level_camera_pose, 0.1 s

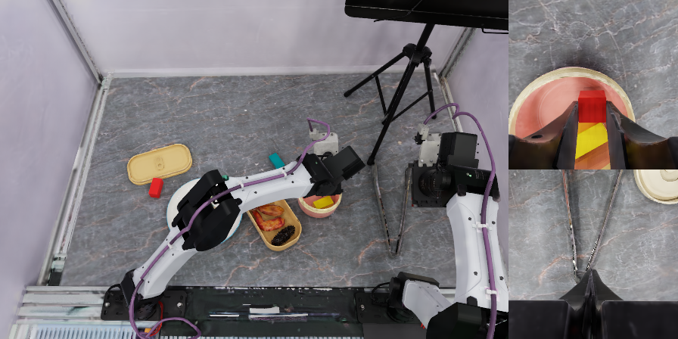R 348 813 379, 1 88 47, 100 0 -1, 0. L 163 919 474, 16 79 60, 99 -16 -5, 24. Camera 969, -3 87 49, 100 3 0
R587703345501588547600500499000 L541730369516579560599484495024

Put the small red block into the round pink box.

R587703345501588547600500498000 L541732369515580559599486495000
